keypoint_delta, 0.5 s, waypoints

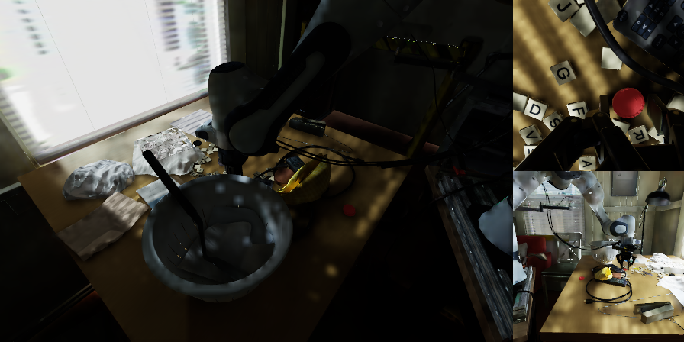R -53 517 514, 0 100 0, 35 0 -94, 42. Camera 530, 1 65 76, 100 -1 0

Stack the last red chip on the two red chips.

R500500500515500461485500539
